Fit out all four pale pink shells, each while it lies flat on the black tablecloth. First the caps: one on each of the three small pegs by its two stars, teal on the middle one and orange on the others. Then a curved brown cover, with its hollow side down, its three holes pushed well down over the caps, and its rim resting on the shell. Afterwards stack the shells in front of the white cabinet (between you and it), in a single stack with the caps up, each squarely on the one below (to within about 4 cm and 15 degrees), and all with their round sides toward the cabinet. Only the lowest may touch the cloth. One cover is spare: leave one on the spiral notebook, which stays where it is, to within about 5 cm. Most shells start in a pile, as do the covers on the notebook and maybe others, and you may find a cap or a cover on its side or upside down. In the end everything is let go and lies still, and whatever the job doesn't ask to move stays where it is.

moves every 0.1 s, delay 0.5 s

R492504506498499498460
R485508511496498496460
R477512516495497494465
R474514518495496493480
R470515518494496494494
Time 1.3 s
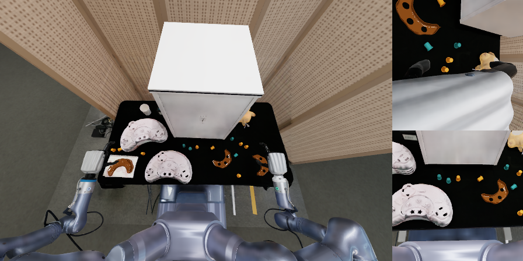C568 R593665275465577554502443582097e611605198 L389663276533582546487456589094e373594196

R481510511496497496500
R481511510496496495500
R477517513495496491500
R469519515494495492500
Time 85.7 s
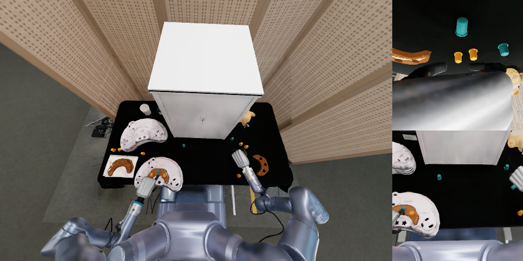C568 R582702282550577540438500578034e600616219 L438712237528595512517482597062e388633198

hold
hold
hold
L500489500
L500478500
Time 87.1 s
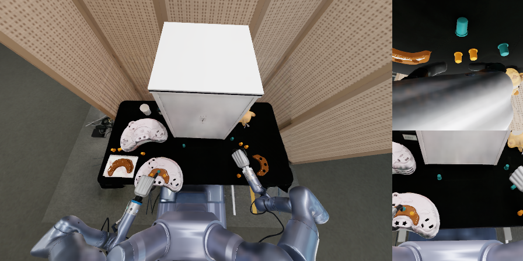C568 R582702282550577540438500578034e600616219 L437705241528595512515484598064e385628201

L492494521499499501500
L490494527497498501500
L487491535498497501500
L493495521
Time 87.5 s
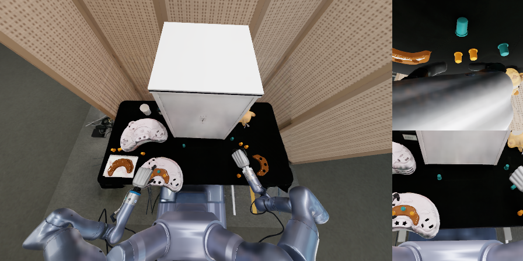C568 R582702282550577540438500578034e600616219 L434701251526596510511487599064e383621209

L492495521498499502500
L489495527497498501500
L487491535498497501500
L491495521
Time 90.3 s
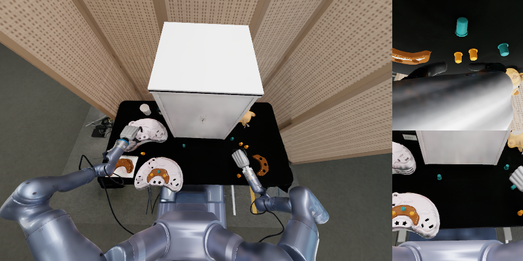C568 R582702282550577540438500578034e600616219 L406692310520598498495503600064e390591233

hold
hold
L500503500500500501513
L500505500500499501513
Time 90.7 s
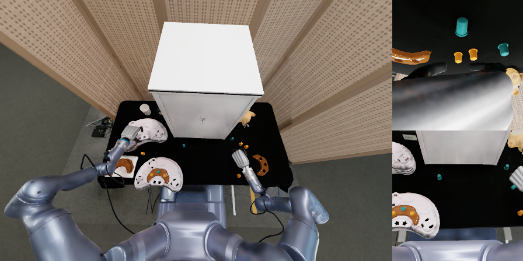C568 R582702282550577540438500578034e600616219 L406694310520598498495503600064e391593234

L500507500500499500507
L500507501
L499506501
L500506500
L500507500
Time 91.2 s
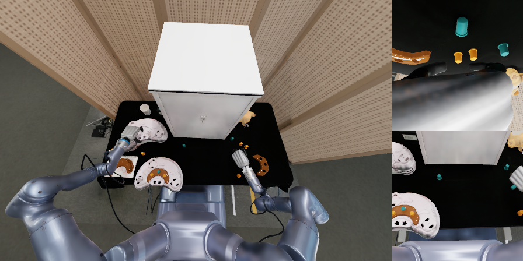C568 R582702282550577540438500578034e600616219 L406695310519598498495503600071e391594234

L500507499
L499504500
hold
hold
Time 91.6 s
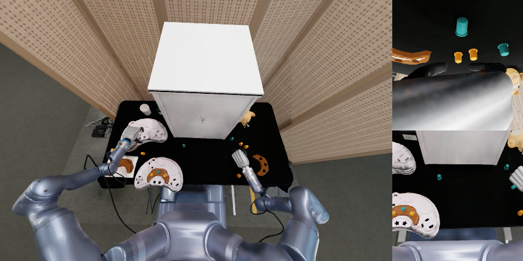C568 R582702282550577540438500578034e600616219 L406697311519598498494503600074e391596234

hold
hold
L500500500500500500460
L500500500500500500460
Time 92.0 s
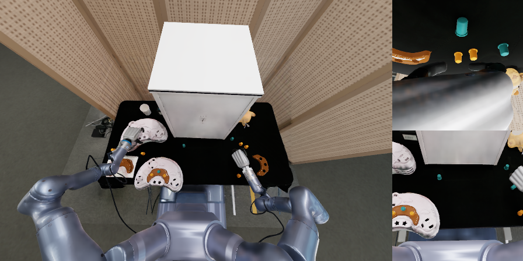C568 R582702282550577540438500578034e600616219 L406699311519598498494503600074e392598234

L500500500500500500460
L500500500500500500460
L500500500500500500460
L500489500
L501478499
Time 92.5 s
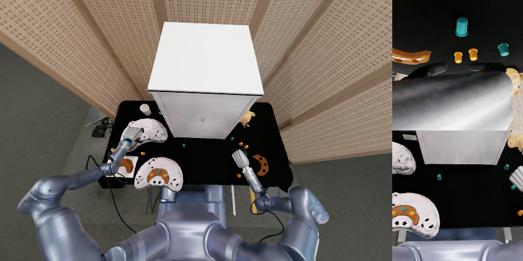C568 R582702282550577540438500578034e600616219 L406699311519598498494503600061e392598234

L499473498500501500490
L497475495
L499480483500503500490
L501484473500506499490
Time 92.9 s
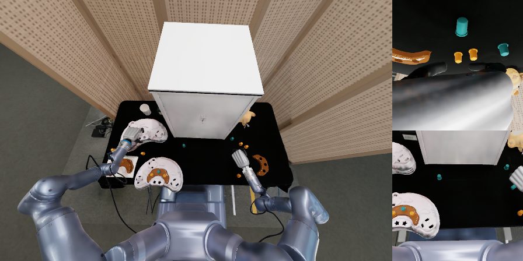C568 R582702282550577540438500578034e600616219 L406699310519598498494503600062e391597234

L499489474499505499490
L505493475499505501490
L515496473499506500490
L518498470499506499490
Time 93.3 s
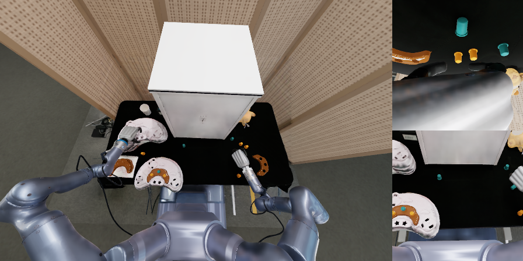C568 R582702282550577540438500578034e600616219 L406690307520598497496504600062e389589232

L508498484500503500490
L513499487500503500490
L522500483500505500490
L529502478499506498490
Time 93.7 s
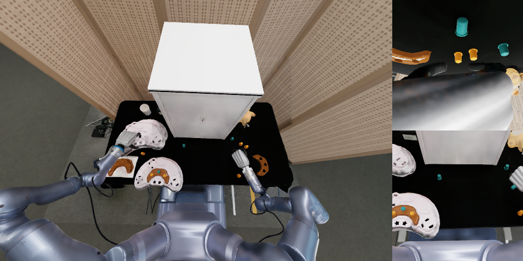C568 R582702282550577540438500578034e600616219 L409687295520598493504506600062e386583227

L516500488499503499490
L518501489499503500490
L526502487500504500490
L535503484499505498490
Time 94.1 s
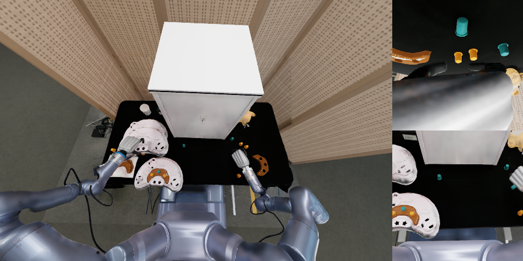C568 R582702282550577540438500578034e600616219 L415687287520598491511507599062e385582225

L521501492
L521501494500502500490
L528502491500503500490
L538503487499505498490
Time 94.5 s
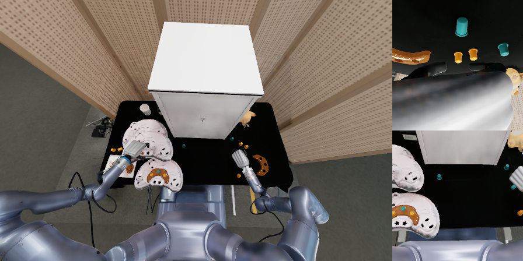C568 R582702282550577540438500578034e600616219 L423688280519597488517509598062e385583226

L522501494
L523501495500502499490
L529502494500503500490
L539503491499504499490
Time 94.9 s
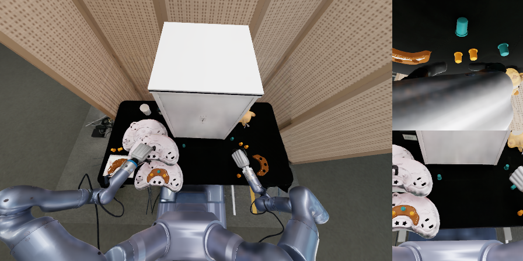C568 R582702282550577540438500578034e600616219 L434690275519597486521510597062e387586229

L523501496
L523501497500502499490
L530503497501503500490
L540503494500504499490
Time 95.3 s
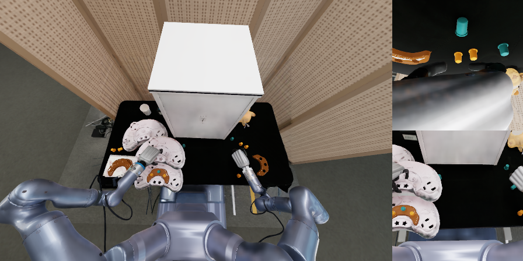C568 R582702282550577540438500578034e600616219 L444691271519597484526511596062e390591233

L524501496
L523501497500502499490
L530504498501502500490
L539504496501503499490
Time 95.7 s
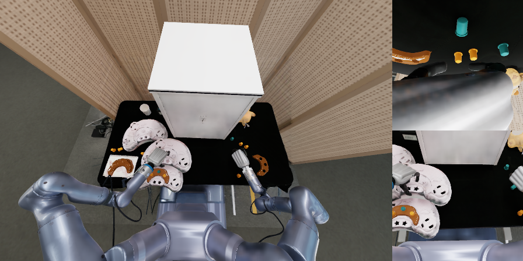C568 R582702282550577540438500578034e600616219 L455693269518597483530511595062e395597238

L524501499
L523502500501502500490
L530504501501502501490
L539504497500503499490
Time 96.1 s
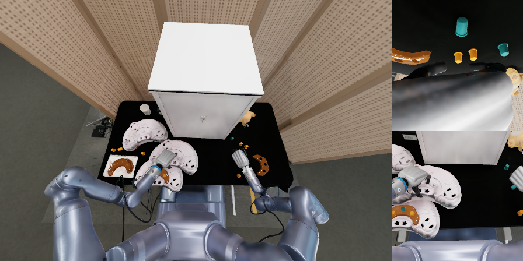C568 R582702282550577540438500578034e600616219 L467694267517597482533512594062e403603242

L524502499
L522503500501502500490
L530505502
L539505499501503499490
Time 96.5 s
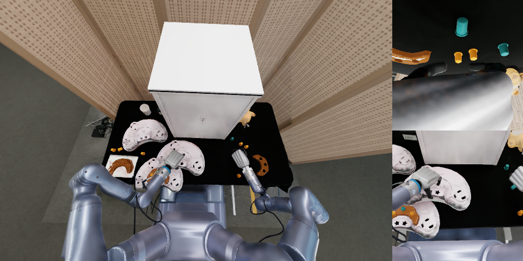C568 R582702282550577540438500578034e600616219 L478696266517597482536511593062e412609245

L524502500
L523504501501502500490
L530507503502501500490
L538507500502502499490
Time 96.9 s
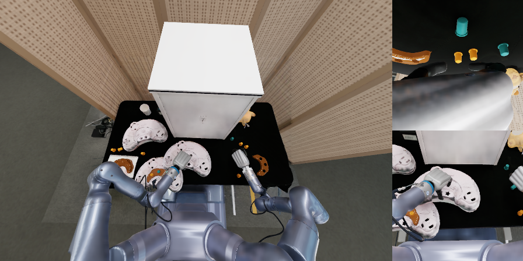C568 R582702282550577540438500578034e600616219 L489699265516597482538511592062e421613247

L524504500
L519506502
L519509505501501500490
L521508502
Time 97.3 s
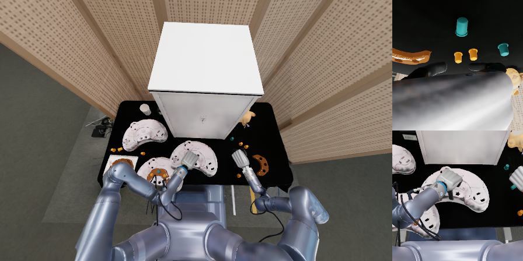C568 R582702282550577540438500578034e600616219 L500701266516597483540509591062e430617247

L517506502501501500490
L514504502
L511503501501501499490e514498499
L507503501e511497500
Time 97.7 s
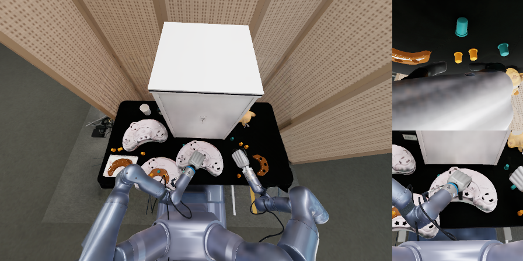C568 R582702282550577540438500578034e600616219 L510704267516597485541507591062e439621246

L503505502
L503506502
L503506502
L503506502
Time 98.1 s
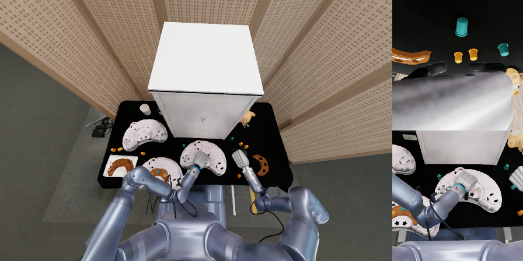C568 R582702282550577540438500578034e600616219 L516707268517597485542507591062e444623244

L503504501
Le507497501
Le506496501
L500498502
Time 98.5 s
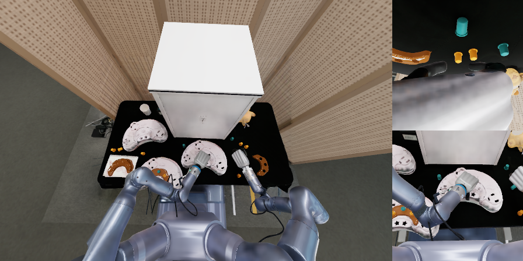C568 R582702282550577540438500578034e600616219 L518709269517597486542506590062e447623244

L499498503
L500498502
hold
hold
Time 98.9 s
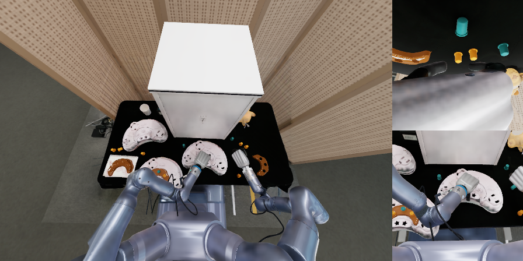C568 R582702282550577540438500578034e600616219 L519711269517597485543506590062e448623243

hold
hold
hold
L500503501501500501490
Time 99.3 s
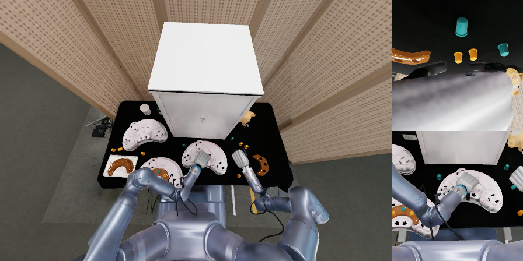C568 R582702282550577540438500578034e600616219 L518711269517597486543506590062e449623244

L500506501501499501490
L500508499
L500508498
L500506499
L499503499
L500502499e504498500
Le504498500
hold
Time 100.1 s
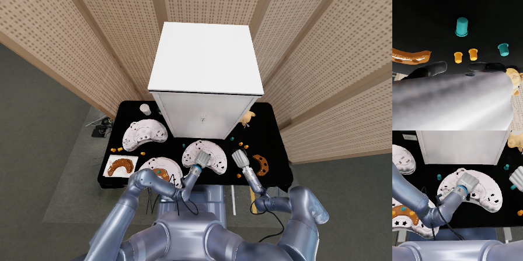C568 R582702282550577540438500578034e600616219 L519712270516598487542505591062e450624243

hold
hold
hold
hold
